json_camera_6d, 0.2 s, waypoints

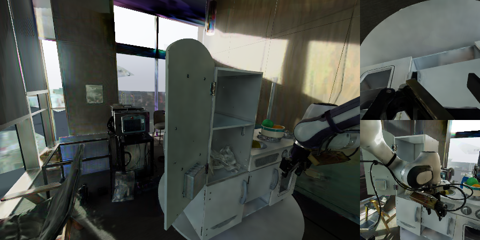R 511 253 670, -4 90 43, -98 4 -18, 70. Camera 759, 3 -97 -23
{"arm": {"position": [0.511, 0.253, 0.670], "rotation": [0.180, 0.432, -0.884, -0.983, 0.040, -0.181], "gripper": 0.070}}

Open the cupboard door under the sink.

{"arm": {"position": [0.526, 0.257, 0.716], "rotation": [0.089, 0.496, -0.864, -0.995, 0.006, -0.099], "gripper": 0.057}}
